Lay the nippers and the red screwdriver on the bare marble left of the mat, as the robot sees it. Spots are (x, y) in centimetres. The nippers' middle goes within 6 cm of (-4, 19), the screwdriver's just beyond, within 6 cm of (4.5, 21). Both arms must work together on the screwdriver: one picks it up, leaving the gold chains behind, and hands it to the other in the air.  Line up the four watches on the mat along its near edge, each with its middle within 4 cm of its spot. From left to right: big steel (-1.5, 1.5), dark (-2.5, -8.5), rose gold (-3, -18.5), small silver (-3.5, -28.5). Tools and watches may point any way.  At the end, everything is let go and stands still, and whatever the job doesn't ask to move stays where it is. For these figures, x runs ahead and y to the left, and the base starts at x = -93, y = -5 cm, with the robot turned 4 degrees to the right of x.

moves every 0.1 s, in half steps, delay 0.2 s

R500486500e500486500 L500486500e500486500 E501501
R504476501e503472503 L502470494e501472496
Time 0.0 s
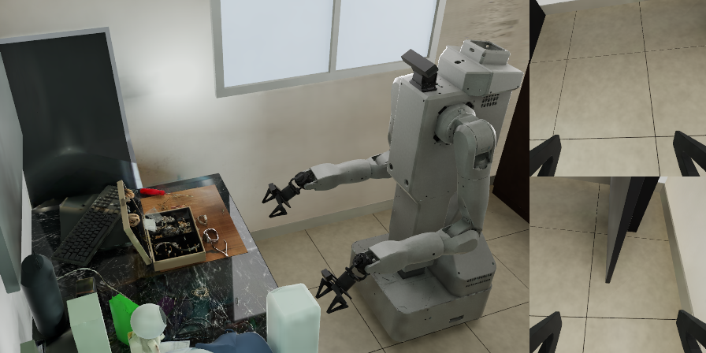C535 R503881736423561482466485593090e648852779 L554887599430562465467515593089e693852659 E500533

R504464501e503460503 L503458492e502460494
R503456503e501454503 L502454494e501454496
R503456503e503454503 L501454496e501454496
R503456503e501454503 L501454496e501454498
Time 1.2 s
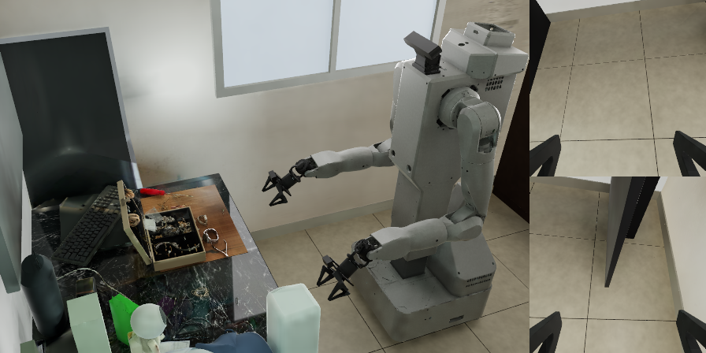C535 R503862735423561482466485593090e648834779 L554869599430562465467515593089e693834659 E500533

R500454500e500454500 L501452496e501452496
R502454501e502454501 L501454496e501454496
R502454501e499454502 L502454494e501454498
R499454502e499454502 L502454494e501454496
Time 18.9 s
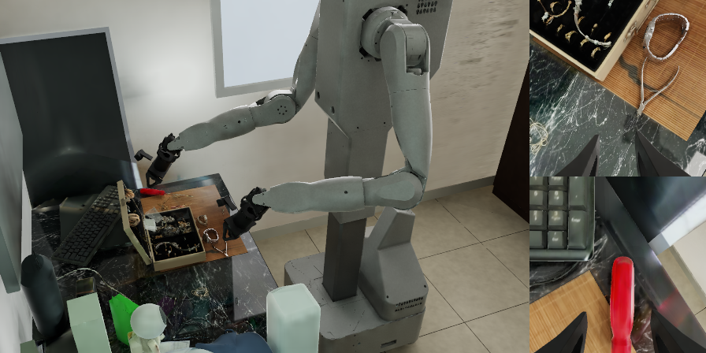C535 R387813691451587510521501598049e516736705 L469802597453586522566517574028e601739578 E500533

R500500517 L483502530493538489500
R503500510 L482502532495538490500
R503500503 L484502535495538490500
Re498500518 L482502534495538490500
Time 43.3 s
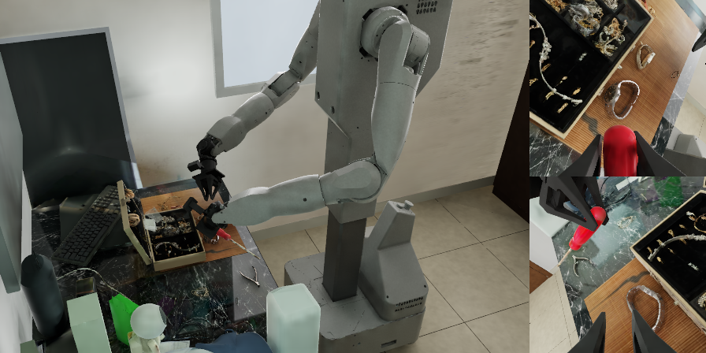C535 R451795639509546412411544514021e523741758 L453796602476577559557462573025e571726568 E500533

R480510521526478522500 L512514466464520500490
R484512522527476520500 L511512468466520499490
R484512522527476520500 L512514466465522498490e483466477
R479512522526478522500e461474497 L511516462464520500490
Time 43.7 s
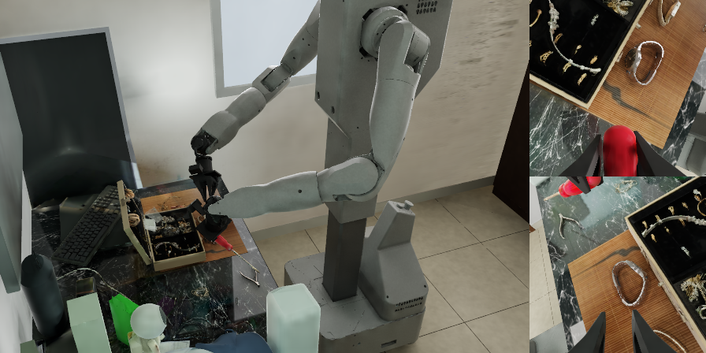C535 R450799642515563424404529505021e514736759 L457801596485589542568479570025e568721564 E500533

R479510522526478522500 L508510460464520500490
R486512521527478520500 L504524463468518500490
R489514519527476520500 L504536470472516501490
R483510517525478519500 L505554480483510500490
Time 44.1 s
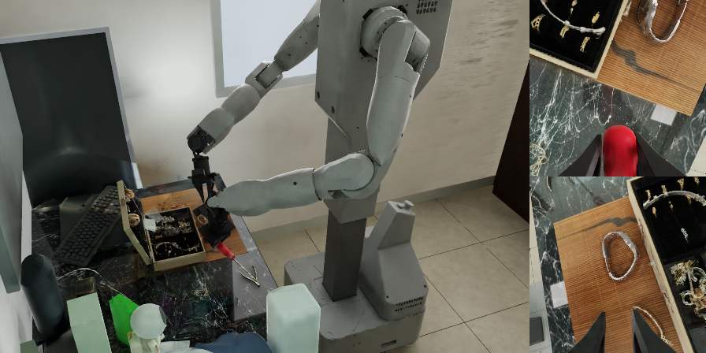C535 R449803646516579440401515492021e507731759 L461807589491597521578494562025e566718562 E500533

R481506519523480519500 L503564492489506500490
R482502515516486514500 L501554503496504501490
R485506514515490512500 L504548508
R489512513514490509500 L502540507
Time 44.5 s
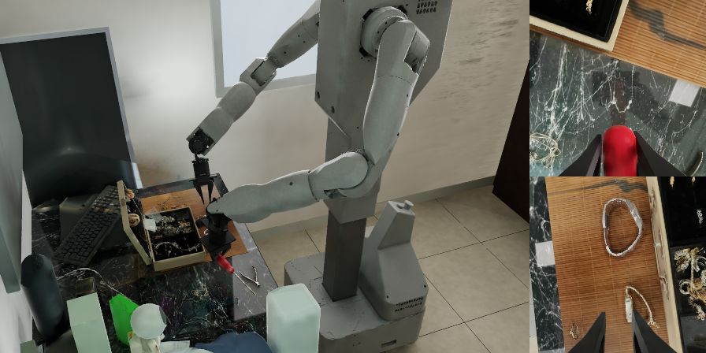C535 R447805648514588455402505479021e501727757 L461818584491599511581501559025e564719564 E500533

R493514513512490508500 L499538502
R494506506508492507500 L499526502
R495508502507494505500 L499516504
R496512501505496504500 L499510502
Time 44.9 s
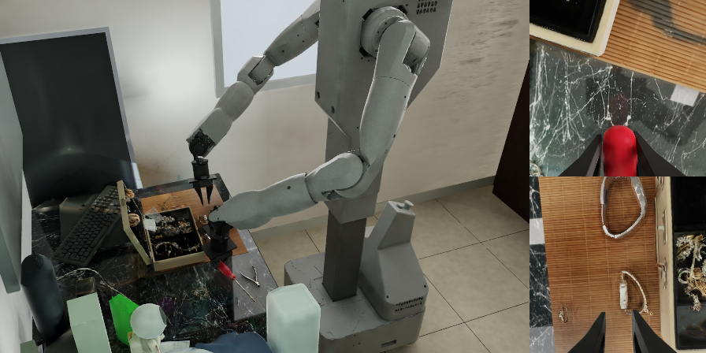C535 R446809651511593464404501474021e499726756 L461825585492599512581500559025e562721568 E500533

R496514501 L499508504
R499514504503496503500 L501508503
R496510505 L501506503
R497510501 L501504503
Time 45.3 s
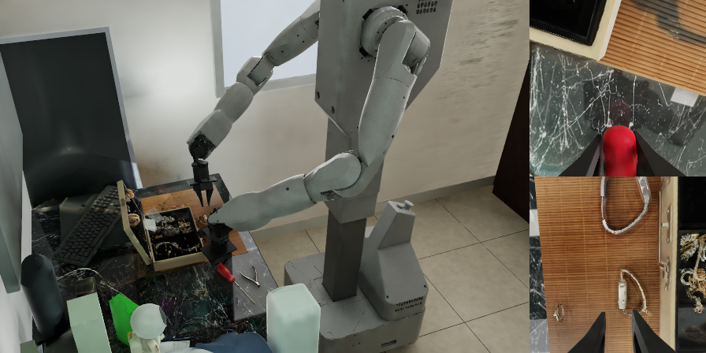C535 R446811651510594467404500471021e498726754 L461826585492599512581500559025e561722569 E500533

R496510499
R496508499
R497504501 L499500502498500499522
L499500502498500499522
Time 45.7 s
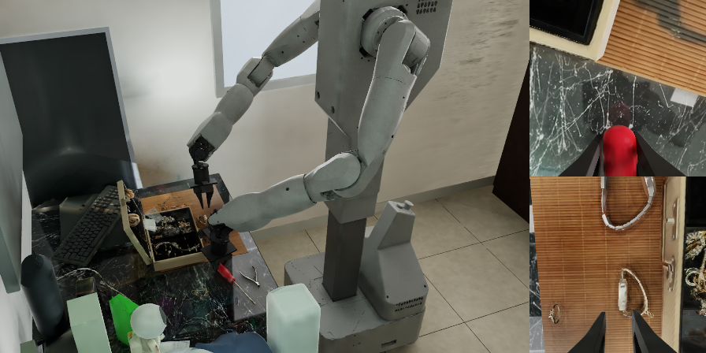C535 R446813651510594467404500470021e498726753 L461827585492599512581500559025e561722569 E500533

L499498502500500500520
hold
hold
hold
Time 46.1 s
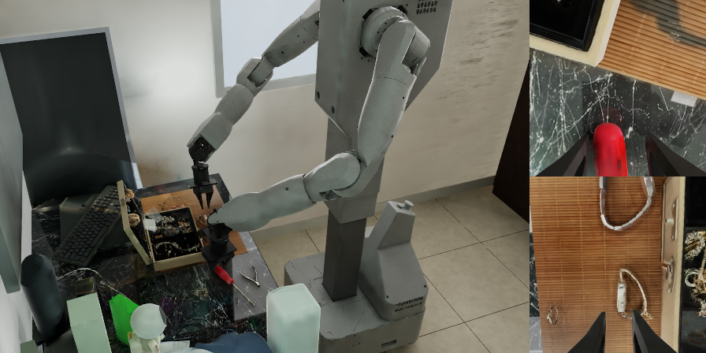C535 R445813651510594467404500470021e498726753 L461827585492599512581500558044e561722570 E500533

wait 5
R501510496
R503524492
R504542489
R508552484
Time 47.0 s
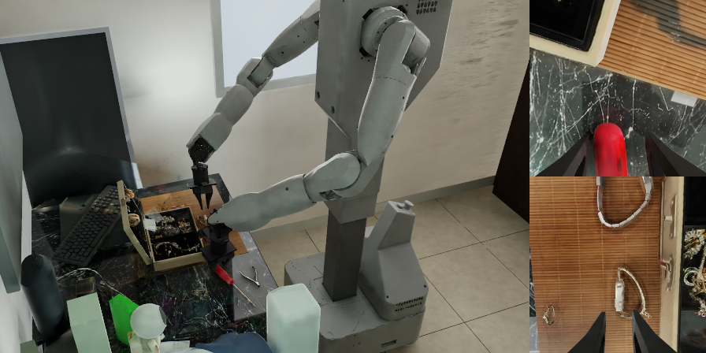C535 R444816651509594467404499471021e499727751 L461827585492599512581500558044e561722570 E500533

R510544489
R512532496
R505512498
hold
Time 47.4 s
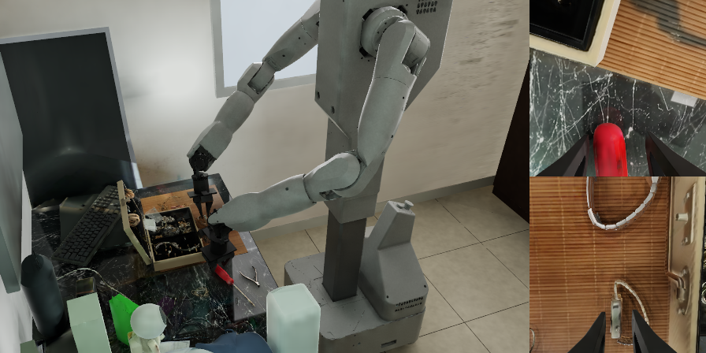C535 R446824649510594467405499470021e500729747 L461827585492599512581500558044e561722570 E500533

R497496501500500500485
R497496501500500500485
R500496500500500500495
hold
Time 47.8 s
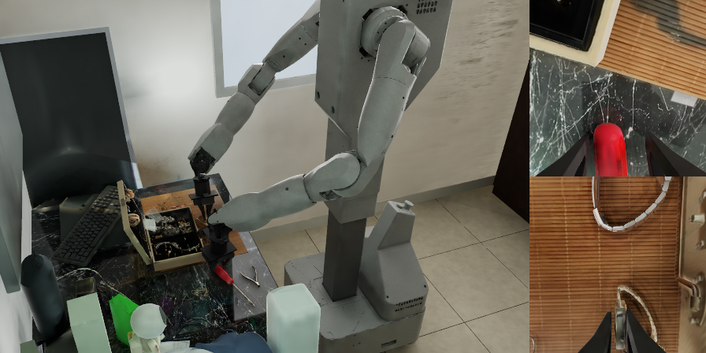C535 R446825649510594467405499470008e500729746 L461827585492599512581500558044e561722570 E500533

R500496500
R498496499
R498482499
R500468500
R499442502
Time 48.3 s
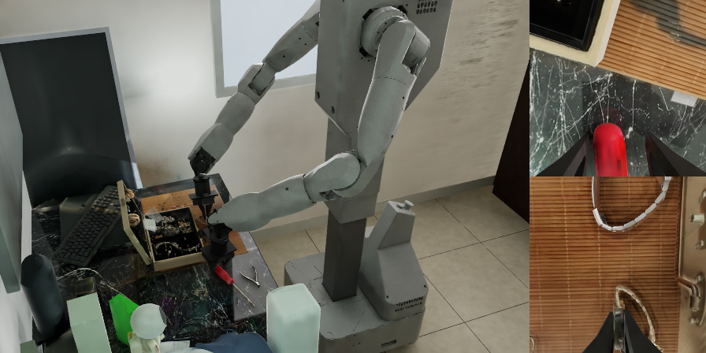C535 R446824649510594467405499470008e500728748 L461827585492599512581500558044e561722570 E500533

R499426502
R495432502
R491444501
R496470501
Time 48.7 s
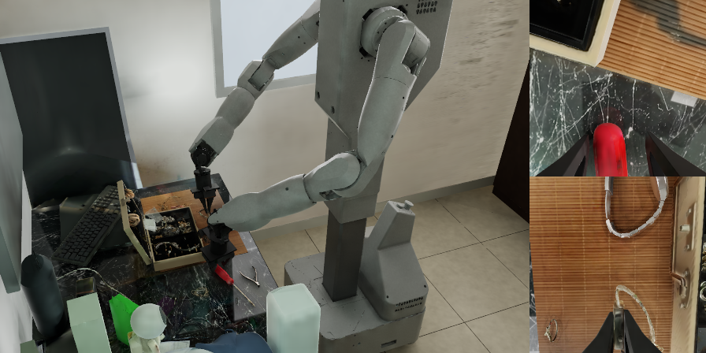C535 R447814649510594468405499470008e499727751 L461827585492599512581500558044e561722570 E500533

R502488501
hold
hold
hold
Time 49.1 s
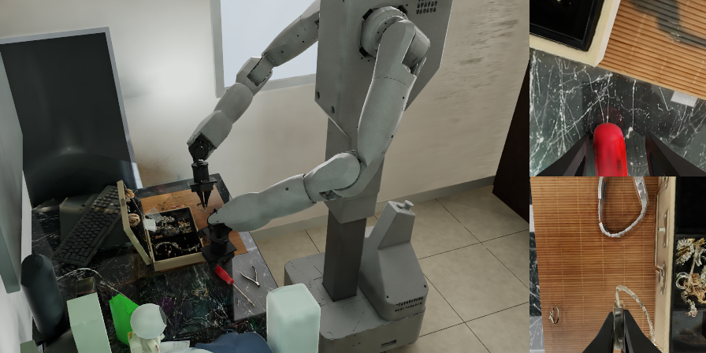C535 R446810649509594467405499470008e498725754 L461827585492599512581500558044e561722569 E500533

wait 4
R502498513 L500482500
R501498528501502498500 L500468500
R497496556 L495448513501502504478
R498500580502506501500 L493436514500500506478
R498502578502506501500 L491438514500500506487
R499506580 L483450530501500509500
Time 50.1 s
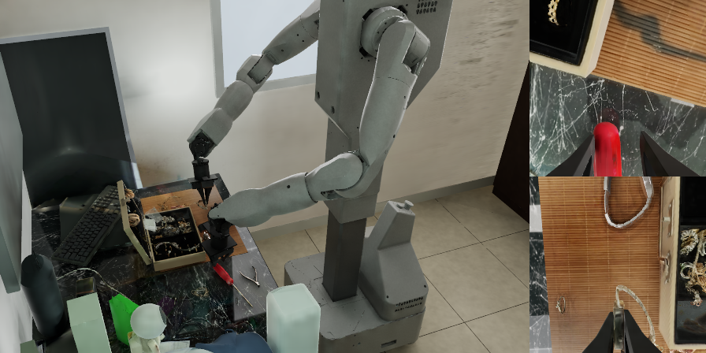C535 R446809656510594467404500471008e499724760 L461820589491599512582501557020e563721567 E500533

R499504576500504500500 L479458548502500511500
R499500576498506499500 L481462561504500514500
R498502559 L490476545504502508500
R498518554 L492488552502502507500
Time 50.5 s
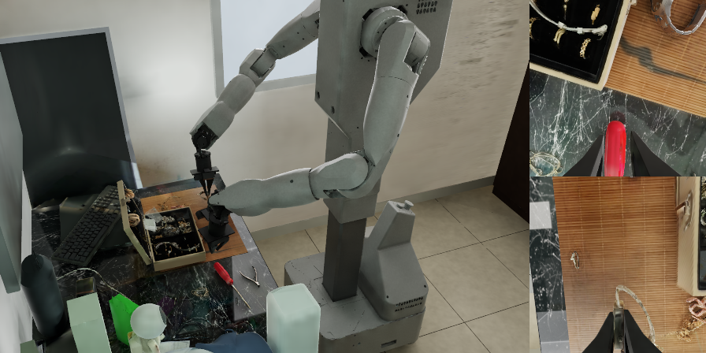C535 R446810670509594467403500474008e501723770 L456810595482598512581508558021e565720565 E500533

R501526547499502502500 L483490560500500511500
R502532549500504500500 L479486579504500514500
R501526545 L486490569505502510500
R496532537 L487492561503502510500
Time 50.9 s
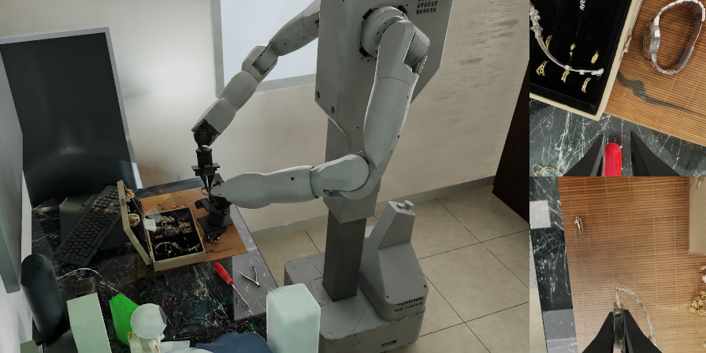C535 R447814679509594466403500476008e504722776 L453808605475596512580513558021e565722567 E500533

R495532521 L485494554503500510500
R497532514 L484494552503500510500
R499526508499502502500 L489496545502500507500
R501516504 L495498532e503514520
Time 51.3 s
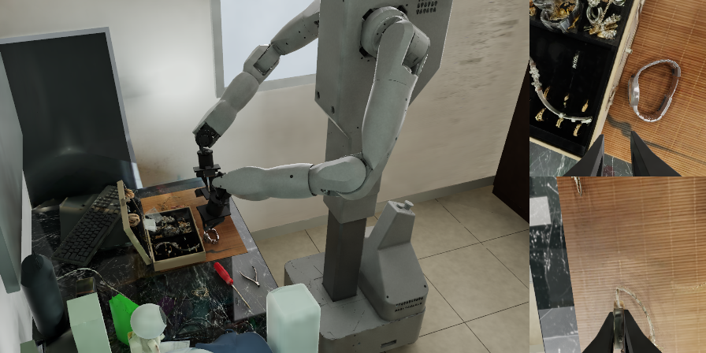C535 R446820685508594467403501477008e506722778 L450807615468594514580518558021e565726571 E500533

R501512503 L495502528503502503500e503514520
R500508500 L495508521502500505500
R498508499 L497512520
R496506499 L500512519
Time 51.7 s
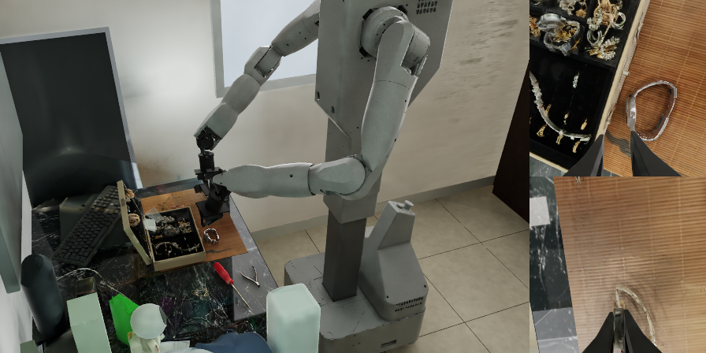C535 R447823686508594467402500478008e507724777 L448807620465592515579520558021e565728575 E500533

R497506501 L498508518501502503500
R498504499 L495508513
L500512506
L501514503
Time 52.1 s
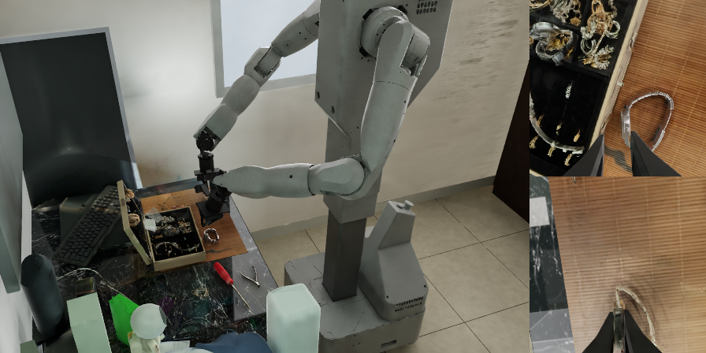C535 R446824686508594467402500478008e507724776 L448809623464592516579521558021e565730577 E500533

R498500499500500500512 L499506502
R497500501500500500512
R499500502500500500509 L499496504
L499496504
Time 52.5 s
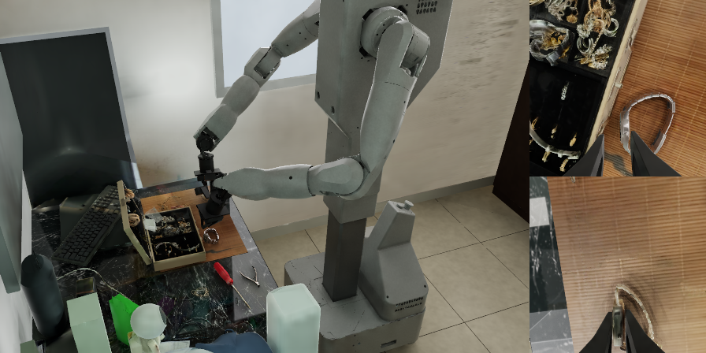C535 R446824686508594467402500478018e507724776 L448812622464592516579521558021e565730578 E500533

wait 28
R498484499
R500472500
R497456497500504500500
R491444497500510500500
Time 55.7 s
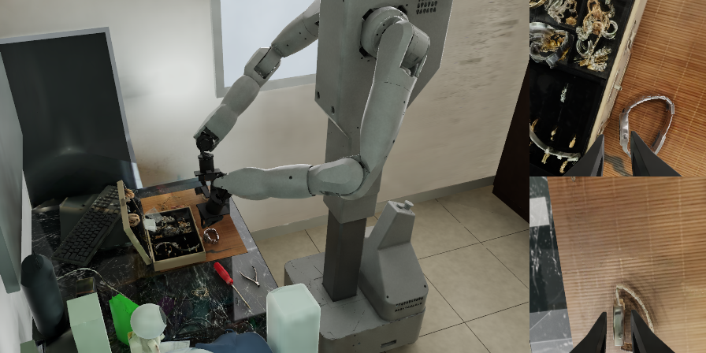C535 R447823686508594467402500478019e507724777 L448812623464592516579521558021e565730578 E500533

R482442492497520501500
R479446486497526501500
R478466484497534501500
R481482481498538499500
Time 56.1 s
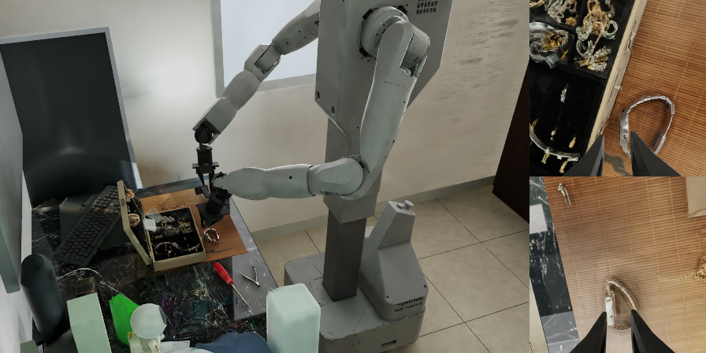C535 R442812684502594465400499491019e507723779 L448812623464592516579521558021e565730578 E500533

R485494478498540499500
R485494469496540499500
R485494465496538499500
R484496467496538499500
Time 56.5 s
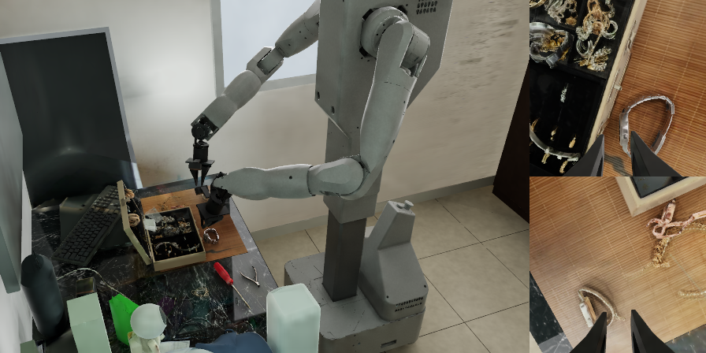C535 R435809682490593466402497520019e511727777 L448812623464592516579521558021e565730578 E500533

R481496468496540499500
R483498471496540499500
R485502469497540497500
R487500466497538497500
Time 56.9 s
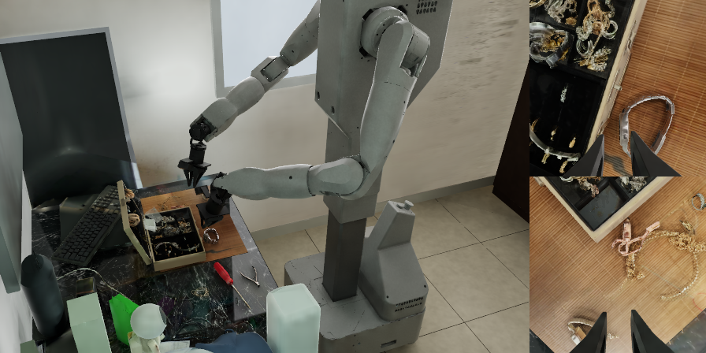C535 R428807677478592468412495547019e515733769 L448812623464592516579521558021e565730578 E500533

R485500463497538497500
R476492472498540499500
R441474486499548504500
R447474477497546503500
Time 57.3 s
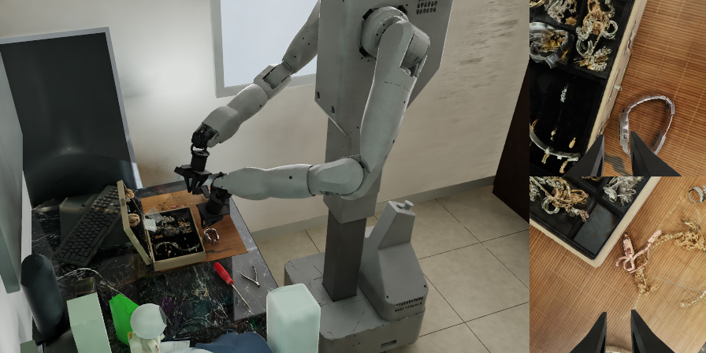C535 R428810671473592473427498568019e517737761 L448812623464592516579521558021e565730578 E500533

R474488459496540501500
R487494451494536498500
R492504455495538496500e513516426
R489504460494538498500e502506433
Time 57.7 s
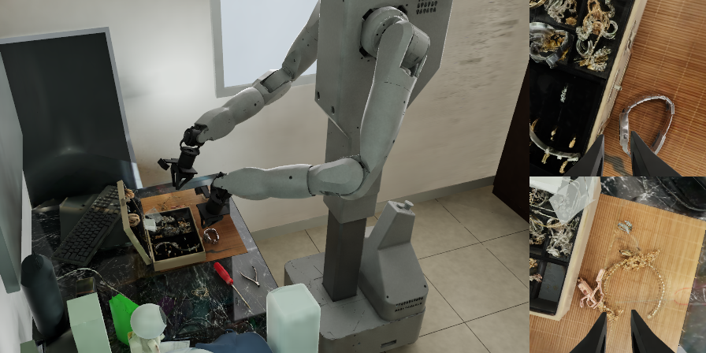C535 R415804669461590483453496588019e517740750 L448812623464592516579521558021e565730578 E500533

R487496476496522501500
R476492485497518501500
R477498486497520501500
R484502486497518501500e487492476
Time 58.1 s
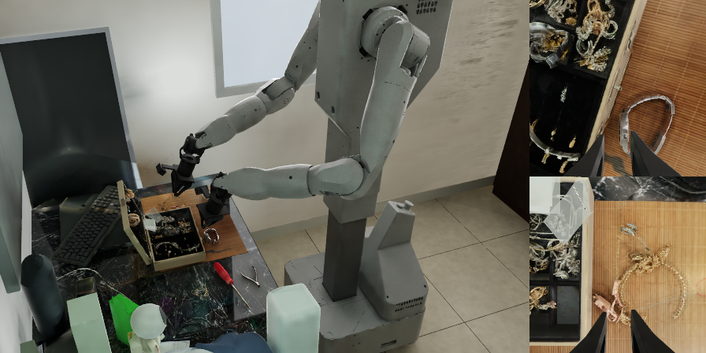C535 R415807665460591489470498595019e519742739 L448812623464592516579521558021e565730578 E500533

R498506476496508499500e484490490
R496506488498504499500
R483504505499508502500
R489502502499506502500
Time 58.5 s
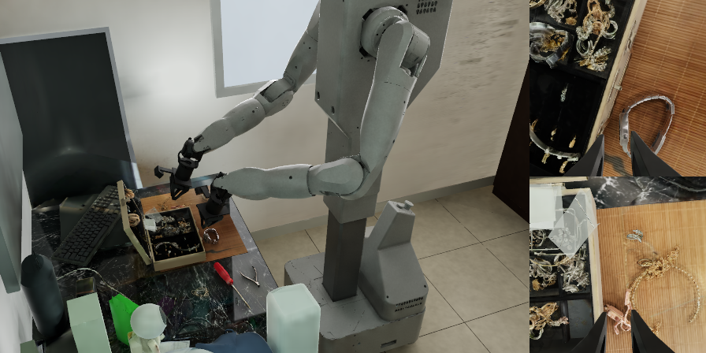C535 R413809662459591491478500598019e518741735 L448812623464592516579521558021e565730578 E500533

R495506496
R498508493
R498504495e485490505
R498498495e487490508
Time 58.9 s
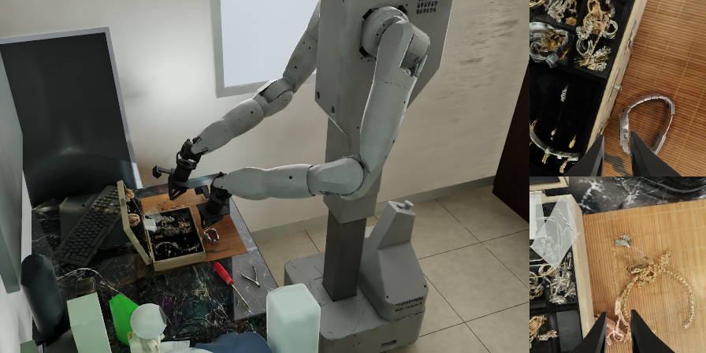C535 R412811663458590493482499598019e517741734 L448812623464592516579521558021e565730578 E500533

R494492500
R490490505
R492492506
R495494502
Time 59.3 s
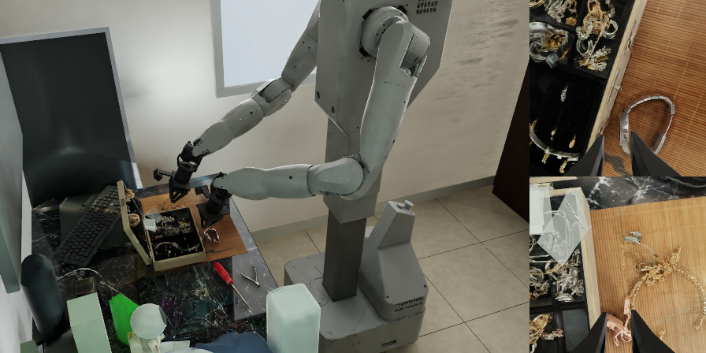C535 R412812662458591492481500598019e516740735 L448812623464592516579521558021e565730578 E500533

R496494501
R497494501
R500496500
hold
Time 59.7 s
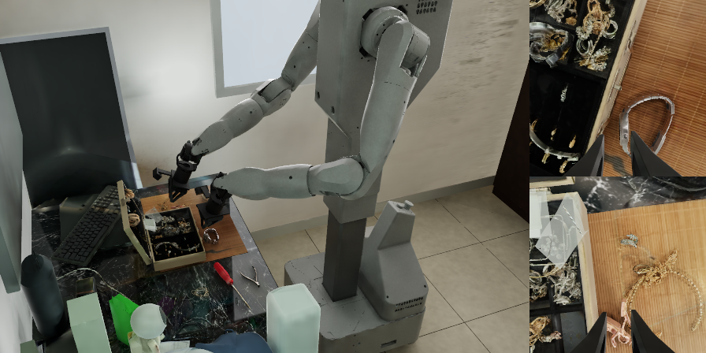C535 R412811662458590492481500598019e516740735 L448812623464592516579521558021e565731578 E500533

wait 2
R499512502501502498500 L502512501
R498526506501504498500 L502526501
R498546506501506498500 L504548501
R499556502498506499500 L505560504
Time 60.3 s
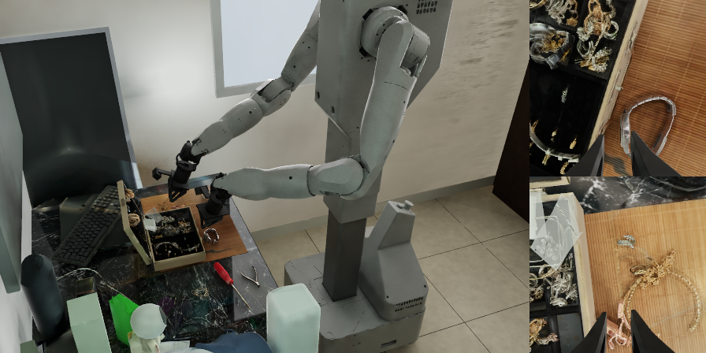C535 R411814664458591494483499599019e515740734 L447813622463592516579521558021e565731579 E500533

R503544497 L506550506
R504528495 L504532508
R500510494 L501510504
R500502494
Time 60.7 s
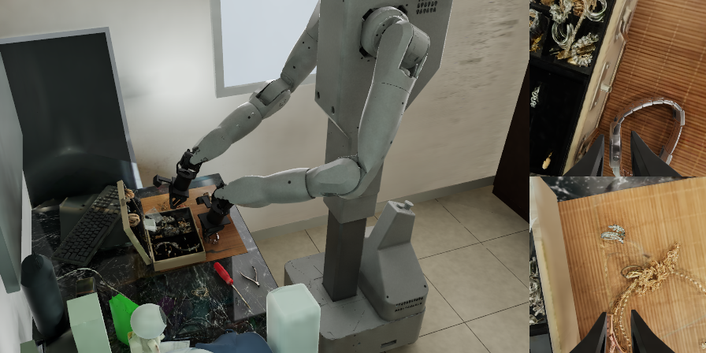C535 R411822665458591495486499599019e515740732 L449824623464592516579521558021e564733583 E500533

R503500497500500500481 L498496499500498500480
R503500497500498500481 L499498497500498500480
R504500495500498500493 L500498500500500500491
R503500497 L499496502500500500492
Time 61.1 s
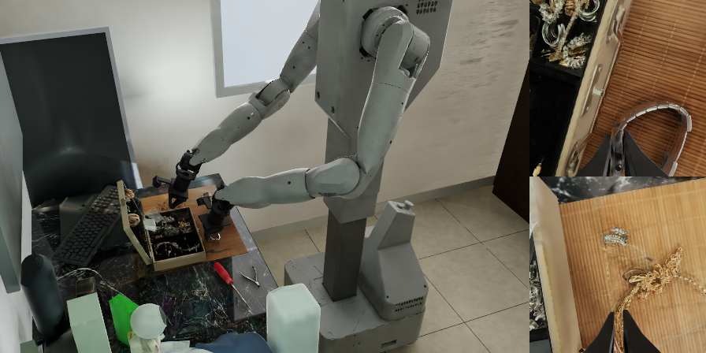C535 R410823665458591495486499599000e514740731 L448824623464592516579521558009e564734584 E500533

L500496500500500500492
L500498500500500500492
R500486500 L504488501
R499476504 L506476502
R496446505 L509446503
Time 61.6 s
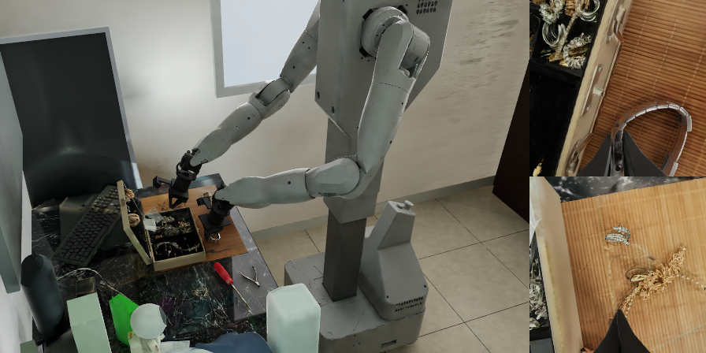C535 R411823664458591494485499599000e515740732 L449824623464592516579521558009e565733583 E500533

R494424511 L508422503
R496430511 L505428491
R500448506 L498442487
R504476501 L494466492
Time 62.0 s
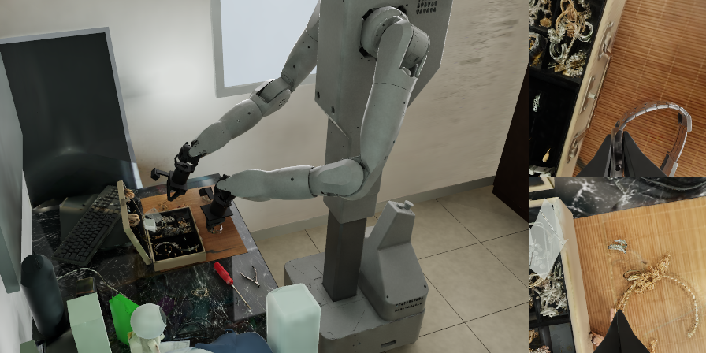C535 R409810665457590494485500599000e515740734 L451813626464592516579521557009e566732580 E500533

R506494500e497494509 L497482497
R506500500e495494509 L497492497
L499494497
R495494507 L498494499
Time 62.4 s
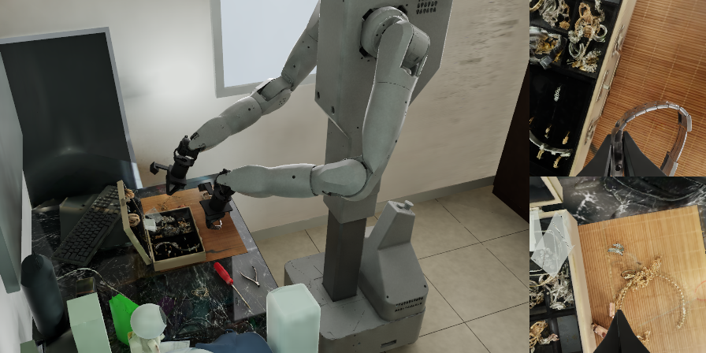C535 R411809664459591494484500599000e515740736 L450810625464592516579521558009e567731577 E500533

R496494505 L499494497
R498494499 L498494499
R501496498 L498494499
L498494499
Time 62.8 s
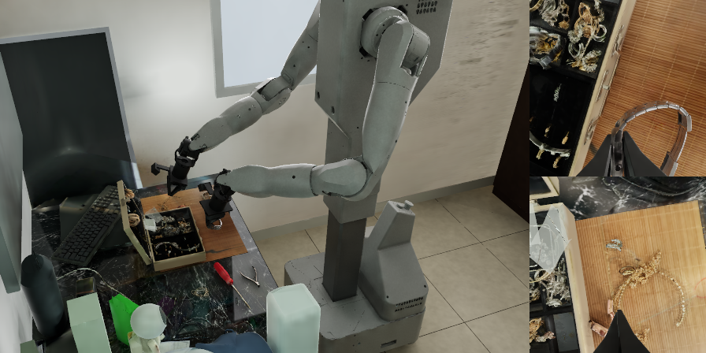C535 R411808665458591494485499599000e515740737 L450810625464592516579521558009e567731577 E500533

L498496499
hold
hold
hold
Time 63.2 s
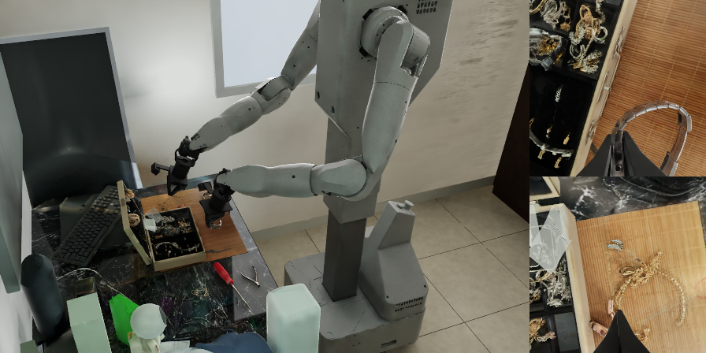C535 R411808665458591494485499599004e515740738 L450809625464592516579521558009e568730576 E500533

R500498500501496498540 L509498493
R500498500501490498540 L517496487500502500492
R502496501501476498540 L535508474500504500492
R501496503502468501540 L549522462500506500492
R499494510504464501532 L559544459499506497492
R496492511504462499517e447454562 L561556460499506497492
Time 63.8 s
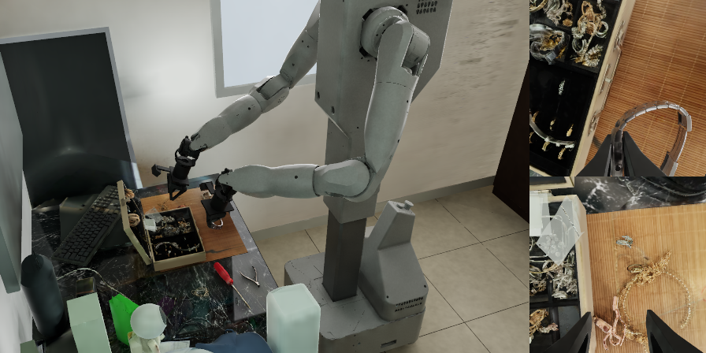C535 R412809664461591488471500596057e512738741 L454809621463591517580522556009e571730573 E500533

R492490510504476501500e450456546 L538540477
R483482513503476503500 L526540486501504498492
R480478508501468503500 L519546494
R498490499503458499500 L511536500
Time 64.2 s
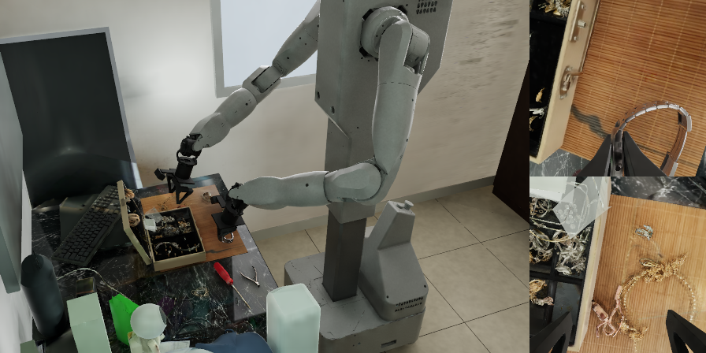C535 R412809665464591482452498588073e505731750 L463818614465592518582520554009e577730570 E500533

R495490507504460499500 L506526502
R492488510504462501500e443436531 L504514506500502500522
R487486512504462501500e442434526 L502506507500502500522
R484484509504460501500 L502500507500502500519
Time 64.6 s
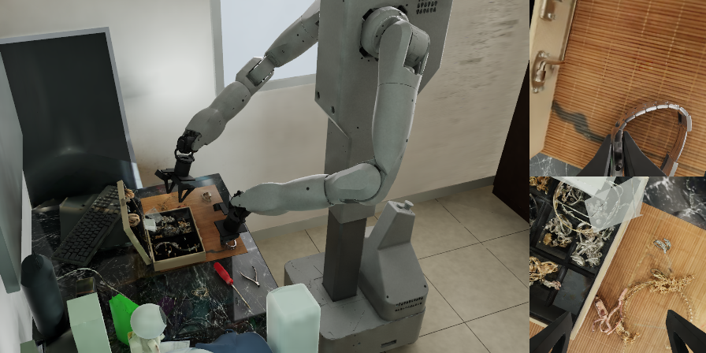C535 R416810663473592473428499569073e497724756 L464823613466592518582520553011e577731571 E500533

R478478509503460503500 L505502504
R482480504501462503500 L504502501
R493486502502460501500
R493490502504460501500
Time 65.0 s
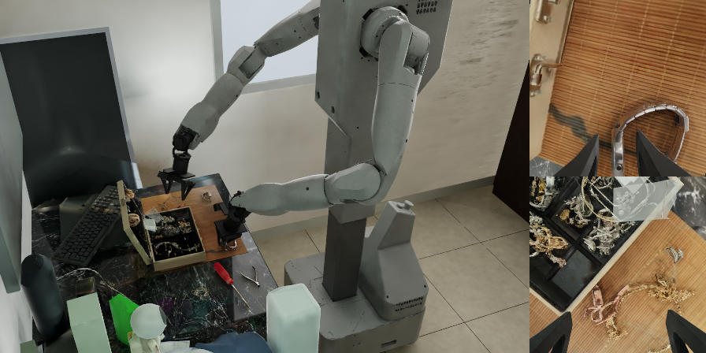C535 R416809664482593467411499545073e488714758 L463823614466592518582520553029e577731572 E500533

R495492502504460501500
R491488501502462501500
R492486497502460501500
R496488494502460501500
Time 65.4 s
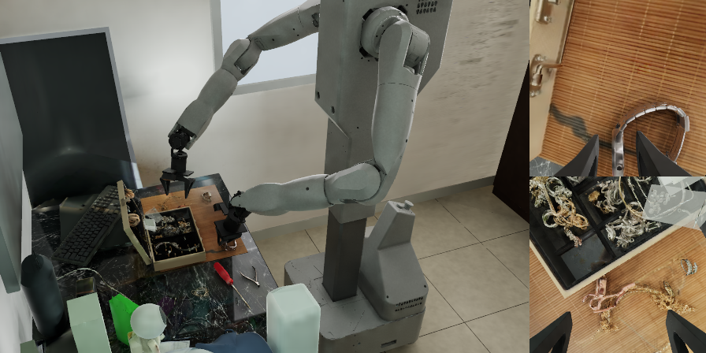C535 R417809665493594466402499518073e483707757 L463823614465592518582520553029e577731572 E500533

R498490493502460501500
R498494493502462501500
R498498495502464501500e499504472
R498506495502476501500e509518475
